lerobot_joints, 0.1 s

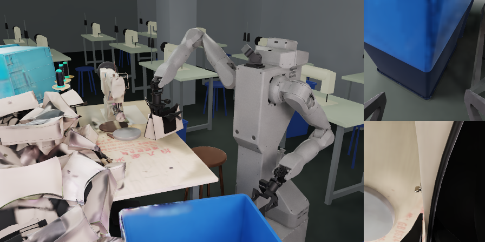R joints -11 -125 41 118 63 51 1, 340 -552 150, 2 2 -100, -3 100 2, 9. L joints -48 5 2 -124 6 19 -1, 310 251 -133, 84 0 -54, 0 -100 0, 89. Torso joints -447. Base. Head -46 48. Camera 1606 1103 879, -63 -70 -34, -75 67 0
{"right_j1.pos": -11.4, "right_j2.pos": -125.1, "right_j3.pos": 41.2, "right_j4.pos": 118.0, "right_j5.pos": 63.3, "right_j6.pos": 51.2, "right_j7.pos": 1.3, "right_grip.pos": 10, "left_j1.pos": -48.1, "left_j2.pos": 5.3, "left_j3.pos": 2.5, "left_j4.pos": -124.3, "left_j5.pos": 5.9, "left_j6.pos": 19.1, "left_j7.pos": -0.8, "left_grip.pos": 99, "t1.pos": -446.7, "forward.pos": 0.0, "left.pos": 0.0, "turn_left.pos": 0.0, "pan.pos": -45.7, "tilt.pos": 47.5}

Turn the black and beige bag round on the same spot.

{"right_j1.pos": -9.0, "right_j2.pos": -126.9, "right_j3.pos": 40.4, "right_j4.pos": 118.0, "right_j5.pos": 80.6, "right_j6.pos": 46.5, "right_j7.pos": -12.7, "right_grip.pos": 0, "left_j1.pos": -48.1, "left_j2.pos": 5.3, "left_j3.pos": 2.5, "left_j4.pos": -124.3, "left_j5.pos": 5.9, "left_j6.pos": 19.1, "left_j7.pos": -0.8, "left_grip.pos": 99, "t1.pos": -446.7, "forward.pos": 0.0, "left.pos": 0.0, "turn_left.pos": 0.0, "pan.pos": -45.7, "tilt.pos": 47.5}
